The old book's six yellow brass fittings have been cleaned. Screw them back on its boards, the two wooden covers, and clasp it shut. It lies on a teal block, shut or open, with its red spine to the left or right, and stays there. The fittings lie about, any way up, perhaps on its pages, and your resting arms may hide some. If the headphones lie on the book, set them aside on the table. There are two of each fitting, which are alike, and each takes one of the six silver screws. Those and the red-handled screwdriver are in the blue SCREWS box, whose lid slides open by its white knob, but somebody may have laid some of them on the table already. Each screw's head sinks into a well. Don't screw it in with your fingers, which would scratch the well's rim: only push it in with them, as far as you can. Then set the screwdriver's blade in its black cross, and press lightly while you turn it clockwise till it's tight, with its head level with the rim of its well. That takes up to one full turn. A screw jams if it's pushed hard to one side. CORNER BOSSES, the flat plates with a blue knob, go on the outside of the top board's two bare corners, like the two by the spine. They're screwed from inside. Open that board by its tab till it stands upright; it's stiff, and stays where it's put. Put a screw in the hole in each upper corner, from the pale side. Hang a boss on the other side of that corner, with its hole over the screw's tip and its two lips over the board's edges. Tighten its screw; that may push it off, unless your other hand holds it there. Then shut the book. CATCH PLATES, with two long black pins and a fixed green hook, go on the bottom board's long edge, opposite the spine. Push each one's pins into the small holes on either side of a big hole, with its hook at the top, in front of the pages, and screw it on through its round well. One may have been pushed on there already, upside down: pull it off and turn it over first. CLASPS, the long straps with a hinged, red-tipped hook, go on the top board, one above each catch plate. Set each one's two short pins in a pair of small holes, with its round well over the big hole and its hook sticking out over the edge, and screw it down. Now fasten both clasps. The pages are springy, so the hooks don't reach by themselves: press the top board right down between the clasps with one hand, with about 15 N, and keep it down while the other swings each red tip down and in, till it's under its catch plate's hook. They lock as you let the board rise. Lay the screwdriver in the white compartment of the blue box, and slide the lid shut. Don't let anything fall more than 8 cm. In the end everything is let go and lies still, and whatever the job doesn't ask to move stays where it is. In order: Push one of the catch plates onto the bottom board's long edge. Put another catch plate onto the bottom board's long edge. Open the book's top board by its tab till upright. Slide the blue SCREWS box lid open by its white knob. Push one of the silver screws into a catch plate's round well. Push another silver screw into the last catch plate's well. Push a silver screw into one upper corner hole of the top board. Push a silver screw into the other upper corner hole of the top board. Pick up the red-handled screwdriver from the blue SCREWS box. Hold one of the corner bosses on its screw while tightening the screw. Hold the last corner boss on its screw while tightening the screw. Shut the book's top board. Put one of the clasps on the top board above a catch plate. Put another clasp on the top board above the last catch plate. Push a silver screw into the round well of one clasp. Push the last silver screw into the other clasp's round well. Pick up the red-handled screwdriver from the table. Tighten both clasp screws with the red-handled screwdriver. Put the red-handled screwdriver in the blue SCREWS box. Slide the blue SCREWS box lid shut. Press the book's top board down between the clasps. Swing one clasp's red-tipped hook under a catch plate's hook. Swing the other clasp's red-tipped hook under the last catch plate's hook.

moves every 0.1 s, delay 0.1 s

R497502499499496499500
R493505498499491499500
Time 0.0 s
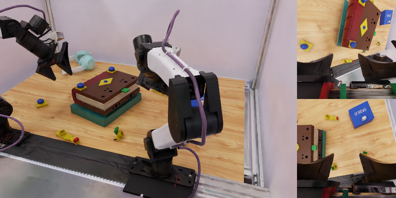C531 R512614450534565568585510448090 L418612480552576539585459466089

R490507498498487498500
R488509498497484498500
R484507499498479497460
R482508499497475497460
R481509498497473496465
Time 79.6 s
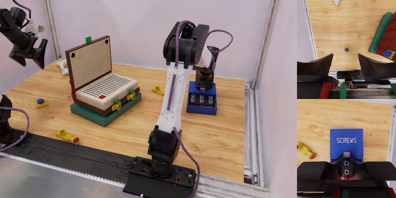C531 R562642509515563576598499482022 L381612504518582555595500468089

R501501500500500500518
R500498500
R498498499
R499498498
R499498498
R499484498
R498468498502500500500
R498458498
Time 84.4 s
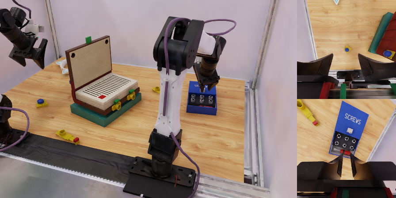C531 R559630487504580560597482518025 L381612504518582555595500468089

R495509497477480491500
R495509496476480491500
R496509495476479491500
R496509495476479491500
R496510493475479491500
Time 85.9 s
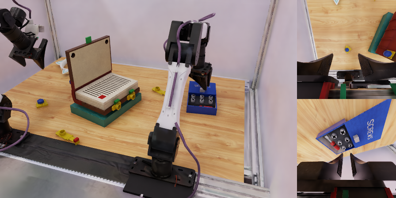C531 R561634496511599508550487585025 L381612504518582555595500468089

R502510485484490495500
R503508483488495498500
R503509484490498499500
R502512484491499499500
R502513483491500500500
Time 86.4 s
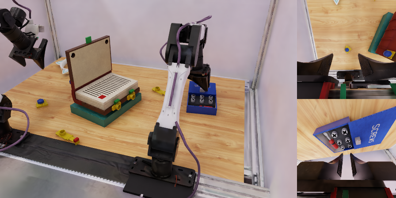C531 R561636496513599503543491590025 L381612504518582555595500468089

R503511485492500499500
R503506488493500499500
R502505489494500499500
R501505488493500499500
R500505488493500499500
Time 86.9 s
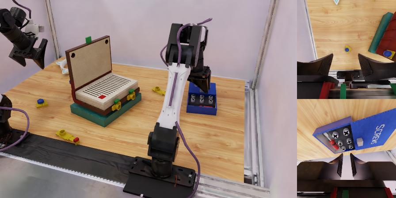C531 R562638495513599502543493590025 L381612504518582555595500468089

R500504488493500499500
R500504489494500500500
R499504492495500500500
R499504495496500500500
R499504497
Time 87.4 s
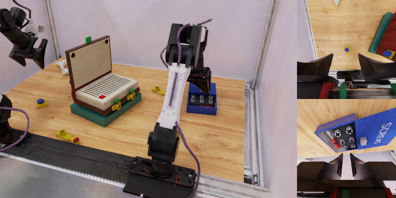C531 R562638492514599497543496590025 L381612504518582555595500468089

R499502499
hold
R499498502
R499498502
R499498502
R499498502
R499498502
R499498502
R500498502
R500499502
R500499502
R500499502
R500499501
R500499501
R500499501
R502503500501500501500
R503508499
R504512499502499502500
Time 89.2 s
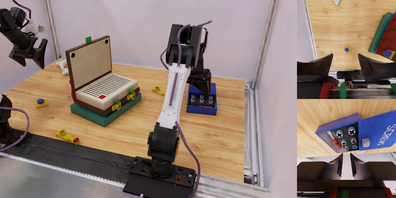C531 R562640491514599495543498590025 L381612504518582555595500468089

R505516497
R507515497
R507511499
R506509500
R505508500501499502500
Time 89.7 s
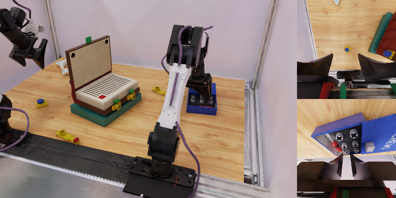C531 R564645490514599495543499590025 L381612504518582555595500468089

R505508499
R506509498
R506510498501500502500
R505510498
R503510497
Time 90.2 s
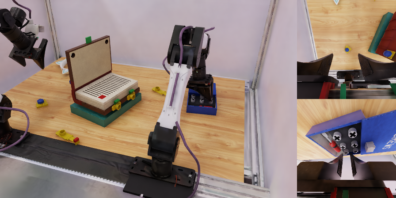C531 R565646490514599496542498591025 L381612504518582555595500468089

R501508498
R500508498
R500507498
R500507497
R500506497
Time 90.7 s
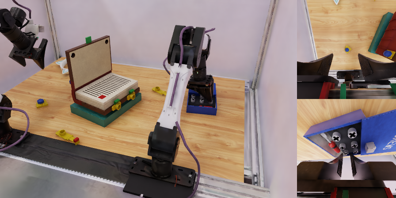C531 R566646490514599497542497591025 L381612504518582555595500468089

R501505498
R500503500
hold
hold
hold
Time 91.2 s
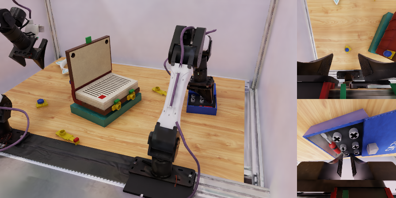C531 R566647490512599496542498591025 L381612504518582555595500468089

hold
hold
hold
R500499500500500499475
R500499500500500499475
R500499500500500499484
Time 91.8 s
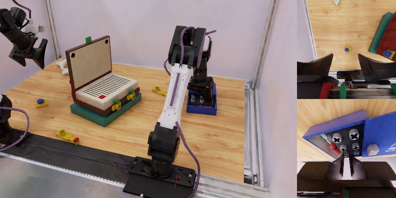C531 R566648490512599496542498591016 L381612504518582555595500468089

R500499500500500499485
R500499500500500500485
R500486501501500499490
R500474502
R500466501
R501460502
R496463493505499506490
R492466486509499512490
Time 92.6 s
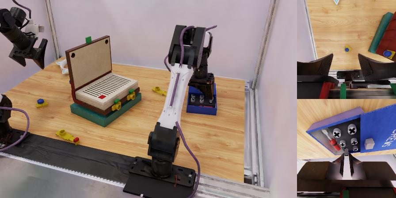C531 R566642491512599496542498591016 L381612504518582555595500468089

R487466483513498517490
R485463484517498520490
R480466490520497521490
R473473493520496522490
R466480495520496522490
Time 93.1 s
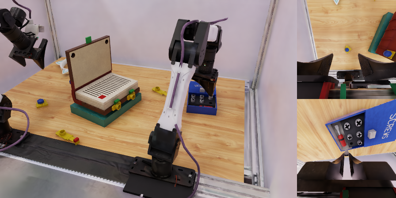C531 R562635483491599510543495590016 L381612504518582555595500468089

R464483499521496522490
R461484502522497522490
R460484504524497522490
R458486506524498522490
R456488507524498523490
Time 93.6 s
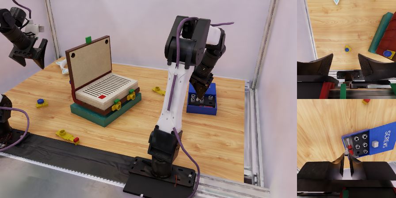C531 R550635478468592524543492590016 L381612504518582555595500468089

R454488510524498522490
R451489512524497522490
R462486513520498517490
R460485514521498518490
R458486514522499519490
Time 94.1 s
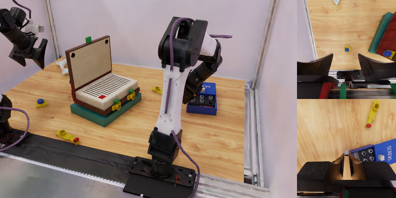C531 R534638477447575539545485588016 L381612504518582555595500468089

R464487511518499516490
R460486512518499518490
R458484515520499519490
R464485512517499517490
R460484512518498518490
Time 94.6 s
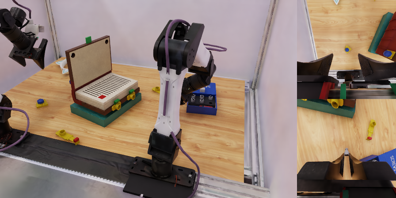C531 R522641476436561547547482586016 L381612504518582555595500468089

R460481516521498519490
R465482512518498517490
R461481512519497518490
R464477516520498518490
R466479513519497516490
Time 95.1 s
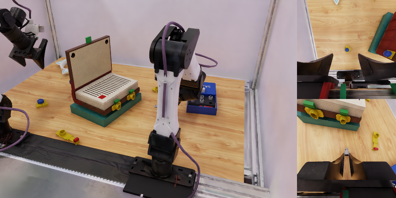C531 R509644475428543554551481584016 L381612504518582555595500468089

R468476513518497515490
R475472516518497513490
R476476513516497513490
R478480510513496512490
R482480509512496510490
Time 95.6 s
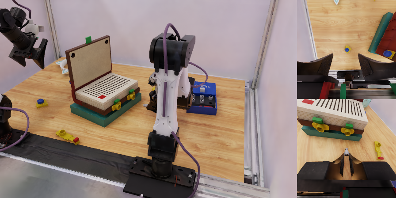C531 R498644477423523559555480581016 L381612504518582555595500468089

R486478508512496507490
R488478509511497504490
R489480508509497502490
R489483509508497501490
R490487509506498500490
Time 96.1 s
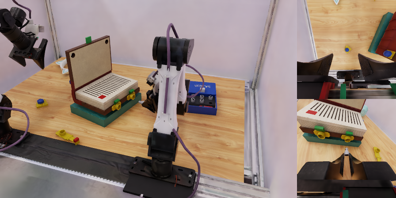C531 R494641479421515559555476580016 L381612504518582555595500468089

R493490508505499500490
R497491508504500500490
R499492507504501500490
R500493507503501500490
R500493506
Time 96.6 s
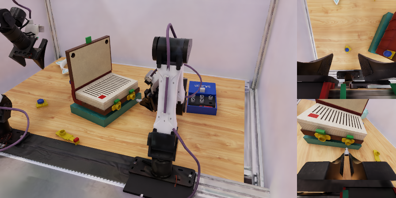C531 R492640480420513559555475580016 L381612504518582555595500468089

R499493505
R499494505
R499494504
R500495504
R501496503
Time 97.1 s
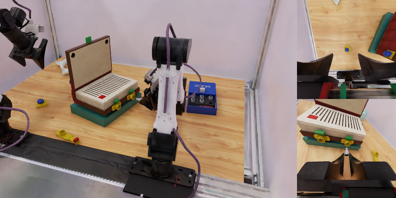C531 R492639480420513559555474579016 L381612504518582555595500468089

R501497503
R501498502
hold
hold
hold
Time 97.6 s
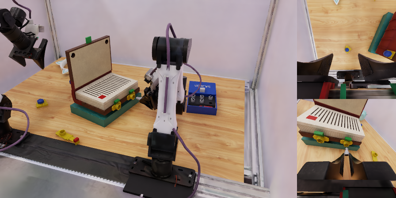C531 R492638481420512559555473579016 L381612504518582555595500468089

hold
R498500502
R495499504501499501490
R493500505
R492502506
R492503505
R493502506
R493502506500501501490
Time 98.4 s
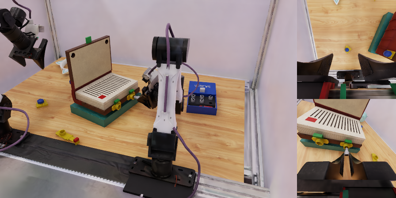C531 R489638483419511558554472580016 L381612504518582555595500468089

R494502506
R493503504
R493503504
R495502503
R498503502
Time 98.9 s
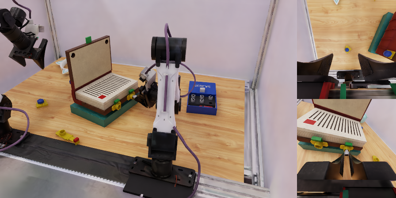C531 R487638484419510558554472580016 L381612504518582555595500468089

R501503502
R501503501
R501503501
R500503500
hold
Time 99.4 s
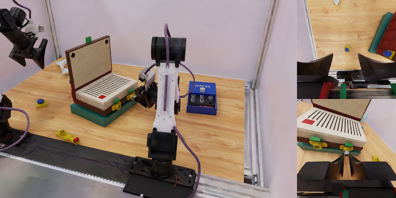C531 R486638485420510559555473579016 L381612504518582555595500468089

hold
hold
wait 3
R498501499
R498501500
R498501500
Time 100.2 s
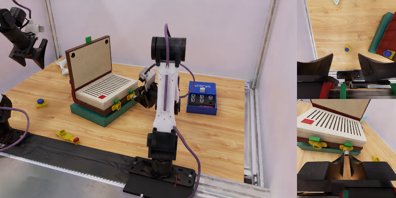C531 R486638485420510559555473579016 L381612504518582555595500468089

R499501501
R499500501
R498499501
R498499502
R498499502
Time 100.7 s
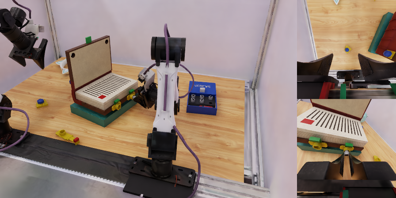C531 R486639485420511559555473579016 L381612504518582555595500468089

R497499502
R497499502
R496499502
R496500502
R497500502
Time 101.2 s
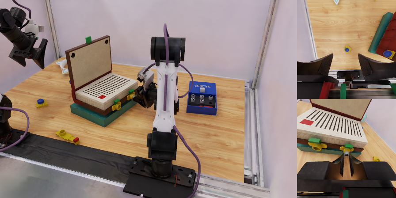C531 R485639486420510559555473579016 L381612504518582555595500468089

R497500502
R497500502
R498500501
R498500501
hold
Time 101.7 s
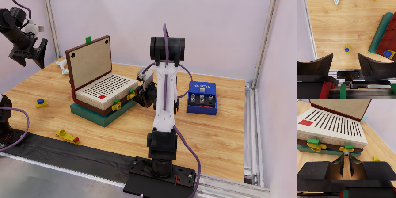C531 R484638486420510559555473579016 L381612504518582555595500468089

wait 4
R499501500499500500514
R499500500500500500509
R499501500500500500508
hold
R502501499
R502500499
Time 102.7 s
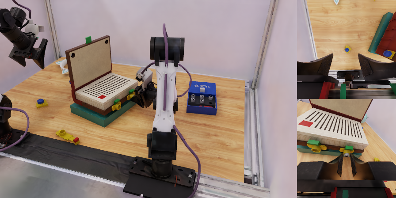C531 R484639486420510559555473579025 L381612504518582555595500468089

R509501491
R517502483
R520502477499499500500
R521499475499499500500
R525490487498499493500
R530486497496499486500
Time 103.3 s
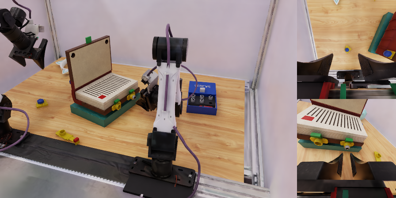C531 R490640482421512561557476579025 L381612504518582555595500468089

R533489500491499481500
R534498498485499480500
R532515489477500480500
R533521484473502479500
R532516484473501477500
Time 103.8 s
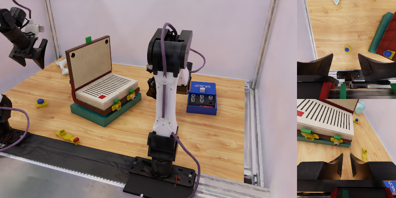C531 R502634488427533560552470580025 L381612504518582555595500468089

R528512484475500476500
R526512483476499477500
R525515482476500478500
R526516484476500478500
R526512487477500478500
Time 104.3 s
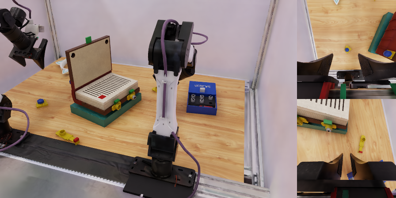C531 R514634489442564551547475584025 L381612504518582555595500468089

R525507490478500478500
R525506491479500478500
R526506491479500478500
R527506491479500478500
R528505491479501478500
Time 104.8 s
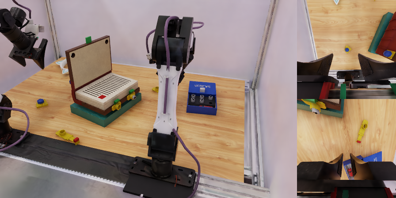C531 R523634492463585537544481588025 L381612504518582555595500468089

R528504491479501478500
R529503490479501478500
R530503490479502478500
R531503489479502478500
R532503489479502478500
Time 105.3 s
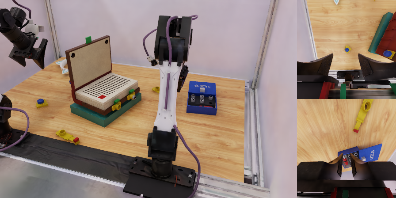C531 R534635495488597520542487590025 L381612504518582555595500468089

R533503488479502477500
R533502488479502477500
R525501486483501483500
R523499485484501485500
R521498485485501487500
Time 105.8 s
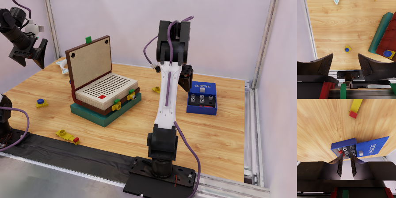C531 R543638496509600504541493591025 L381612504518582555595500468089

R521497488487501487500
R518499488488501489500
R514501486490501492500
R511501487493501495500
R510502489495501496500
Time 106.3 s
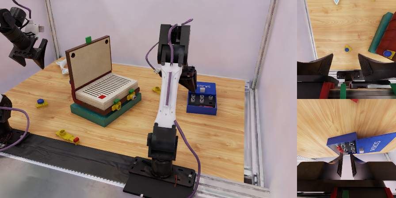C531 R549639496520598495542496591025 L381612504518582555595500468089

R510503489496501497500
R509506490496500498500
R508506490496500499500
R507505489496500499500
R507504489496500499500
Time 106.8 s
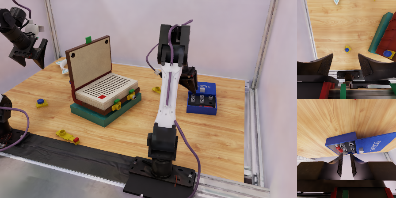C531 R550639497522597496542495591025 L381612504518582555595500468089

R507504488495500499500
R507502488495500499500
R507501488495500499500
R506501489495500499500
R504501490496500499500
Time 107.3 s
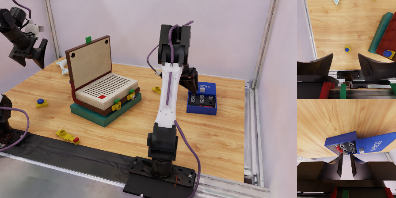C531 R551640495523597494543495590025 L381612504518582555595500468089

R501500493497499500500
R499500496
R499498499
R499497500
R499497501
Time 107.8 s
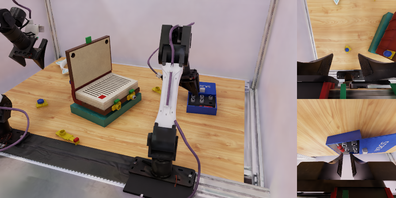C531 R551641493523597491542499591025 L381612504518582555595500468089

R500498502
R500498502
R500498502
R500498502
R500498502
R500498502
R500498502
R500498502
R500498502
R500498502
R500498502
R500498502
R500498502
R502501501
R505504499
R507508498
R509512497
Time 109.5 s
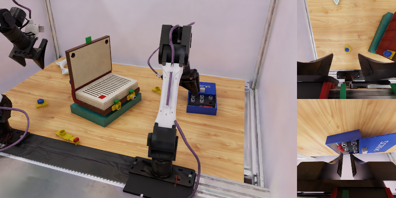C531 R552641494523597492542498591025 L381612504518582555595500468089

R509515496
R507516495
R505513496
R504513496
R504513496
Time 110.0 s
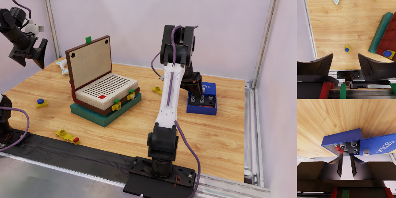C531 R555644493523597492542498591025 L381612504518582555595500468089

R504513496
R504513496
R503510497
R501508497
R500506497
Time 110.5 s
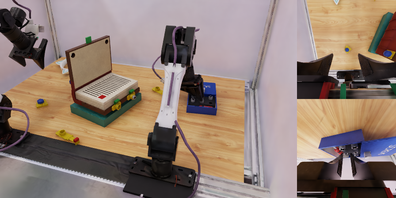C531 R557647492523597492542497591025 L381612504518582555595500468089

R500506496
R499506496
R499506496
R500504496
R500502498
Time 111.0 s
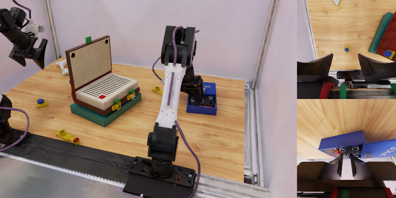C531 R556648491523597491542498591025 L381612504518582555595500468089

hold
hold
hold
R500498500
R500498500
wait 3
